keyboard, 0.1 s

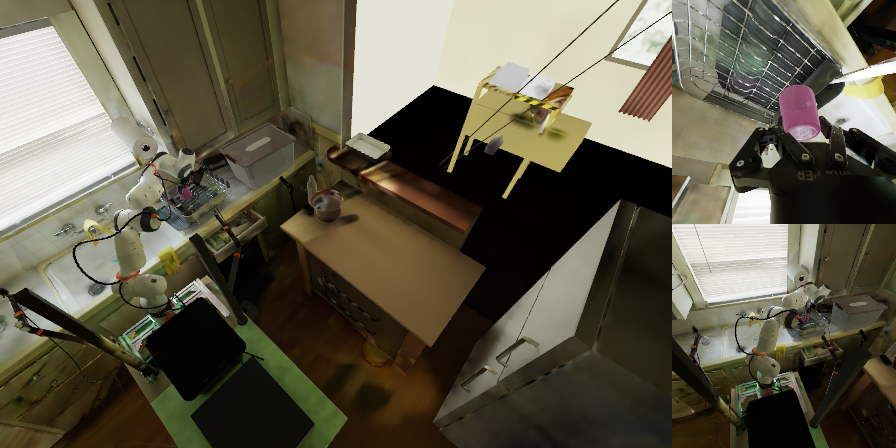R -987 1393 1451, -43 90 3, -3 2 -100, 62. Camera 1649, 0 77 64, 100 0 0

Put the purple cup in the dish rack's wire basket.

> d1 f17 w1 x41
